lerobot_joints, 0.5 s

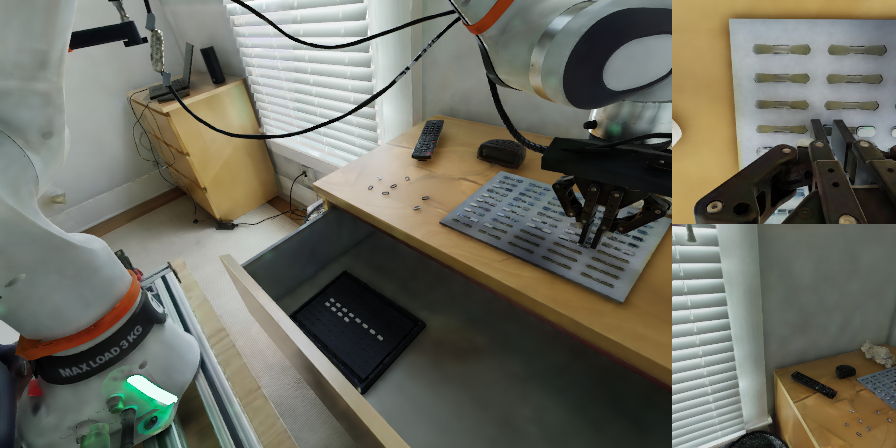R joints -21 40 -5 -95 2 136 -31, 616 -298 28, 0 -3 -100, -7 100 -3, 12. Camera 121 -403 407, 40 69 -60, 79 -60 -16
{"j1.pos": -20.9, "j2.pos": 39.9, "j3.pos": -5.0, "j4.pos": -95.5, "j5.pos": 2.1, "j6.pos": 136.0, "j7.pos": -31.0, "grip.pos": 13}

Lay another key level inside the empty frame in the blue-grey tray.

{"j1.pos": -21.5, "j2.pos": 40.0, "j3.pos": -4.2, "j4.pos": -94.7, "j5.pos": 3.7, "j6.pos": 134.8, "j7.pos": -32.1, "grip.pos": 13}
